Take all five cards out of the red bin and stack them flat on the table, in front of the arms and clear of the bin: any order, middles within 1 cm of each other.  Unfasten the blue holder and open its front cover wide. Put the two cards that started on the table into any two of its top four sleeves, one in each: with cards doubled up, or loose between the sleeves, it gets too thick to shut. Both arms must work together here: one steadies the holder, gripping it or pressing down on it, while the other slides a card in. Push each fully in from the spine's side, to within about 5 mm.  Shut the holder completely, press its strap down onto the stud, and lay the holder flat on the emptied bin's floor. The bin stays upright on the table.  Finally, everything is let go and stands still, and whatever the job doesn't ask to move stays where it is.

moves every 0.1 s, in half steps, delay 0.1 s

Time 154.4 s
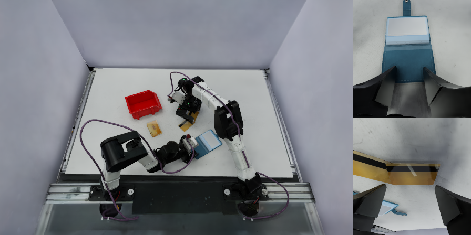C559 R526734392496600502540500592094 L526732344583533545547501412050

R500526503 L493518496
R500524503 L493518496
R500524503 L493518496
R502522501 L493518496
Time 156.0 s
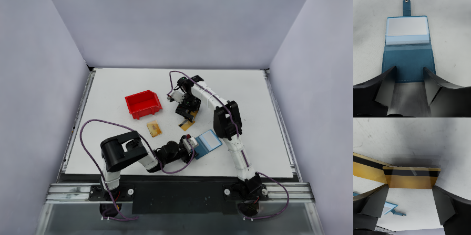C559 R525732393495600502540500592085 L526732344583533545547501412050

R511436462494558495500 L493518496
R514452444491580492500 L493518496
R517468431491596492500 L493518496
R520466425494606492500 L493518496
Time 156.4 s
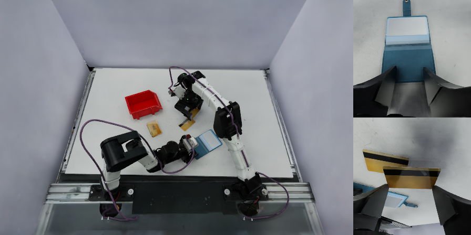C559 R525727390497600499561502580085 L526732344583533545547501412050

R517452431501610496500 L493518496
R507442446511612499500 L493518496
R503446450513612500500 L493518496
R503456453513614500500 L493518496
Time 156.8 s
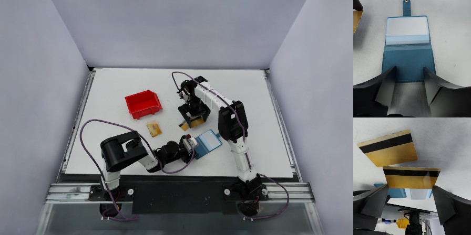C559 R529727376503600492591501542085 L526732344583533545547501412050

R506464450508614499500 L493518496
R504468449507616501500 L493518496
R502468449507616504500 L493518496
R499468449509616505500 L493518496
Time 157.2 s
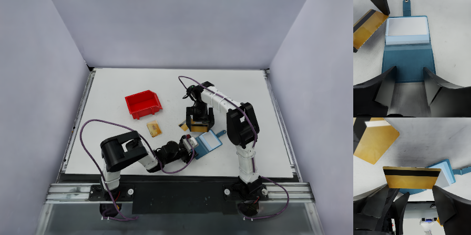C559 R532727366503599490600496492085 L526732344583533545547501412050

R499470449509614505500 L493518496
R497472451508614506500 L493518496
R496482452508614506500 L493518496
R496490452506616508500 L493518496
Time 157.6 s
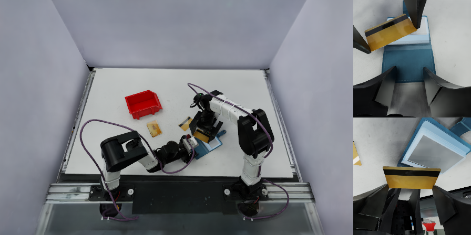C559 R534726355499599489582494443085 L526732344583533545547501412050

R492500467508588506500 L493518496
R486506480508558506500 L493518496
R483508499509532505500 L493518496
R482510503509516505500 L493518496
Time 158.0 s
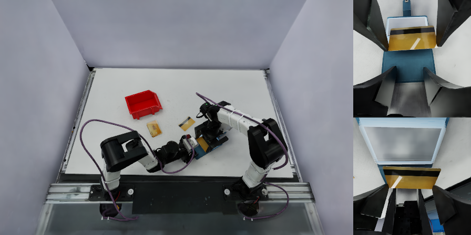C559 R535729348495599490553494416085 L526732344583533545547501412050

R487500502507508504500 L493518496
R490492502507504504500 L493518496
R493488502506504502500 L493518496
R496486499 L493518496
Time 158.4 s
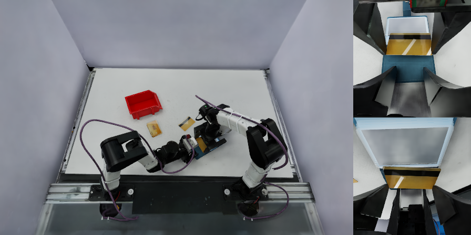C559 R534731348494600493549497413085 L526732344583533545547501412050

R495486496 L493518496
R497486495 L493518496
R498486496 L493518496
R500488497 L493518496
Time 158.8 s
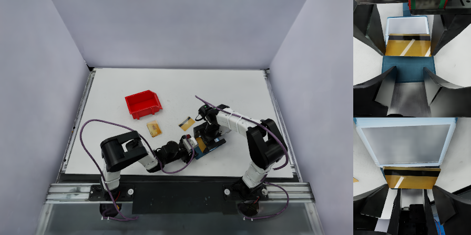C559 R533731348493600493549498413085 L526732344583533545547501412050

R501492498 L493518496
R503498497 L493518496
R504500495 L493518496
R503502497 L493518496
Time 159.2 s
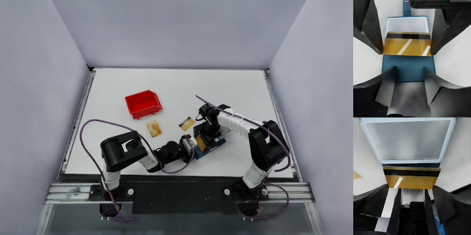C559 R533729348492600495548499412085 L526732344583533545547501412050

L493518496
L493518496
L493518496
L493518496
R502504501500494500507 L493518496
R500508503500490500500 L493518496
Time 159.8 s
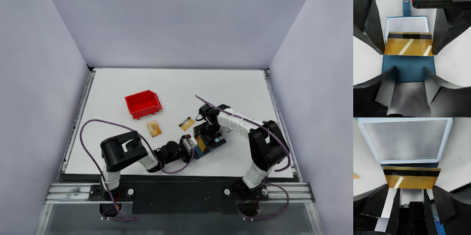C559 R533729348493600494548499412085 L526732344583533545547501412050

R500512503500486500500 L493518496
R500514506500482500500 L493518496
R500514506500484500500 L493518496
R499514507500488500500 L493518496
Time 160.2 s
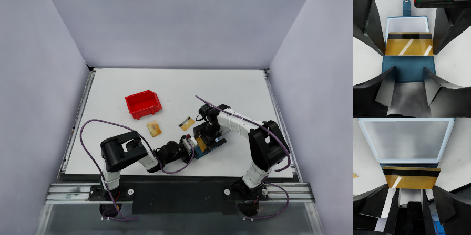C559 R533729348493600494552499414085 L526732344583533545547501412050

R498512509500492500500 L493518496
R498510509 L493518496
R498510509 L493518496
R498510509 L493518496
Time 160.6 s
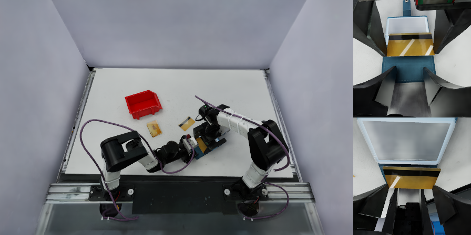C559 R533730347493600493554498416085 L526732344583533545547501412050

R497508510 L493518496
R497502510 L493518496
R497498510 L493518496
R498494509 L493518496
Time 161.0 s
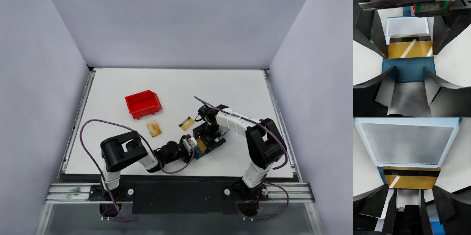C559 R533732347494600492556497417085 L526732344583533545547501412050

R499496507 L493518496
R499498504 L493518496
L493518496
L493518496
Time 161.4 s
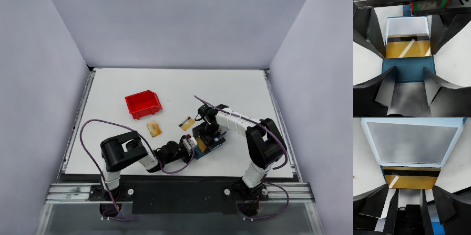C559 R533731348493600494556499417085 L526732344583533545547501412050

L493518496
L493518496
L493518496
R501502498 L493518496
R501506498 L493518496
R501508498 L493518496
R501510498 L493518496
R503512497 L493518496
R504516495 L493518496
R504514493 L493518496
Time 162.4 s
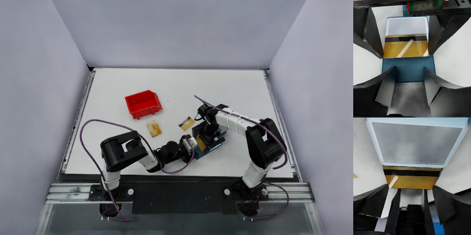C559 R532731349492600495556500417085 L526732344583533545547501412050

R505512491 L493518496
R506512490 L493518496
R506512490 L493518496
R506512490 L493518496
R508512488 L493518496
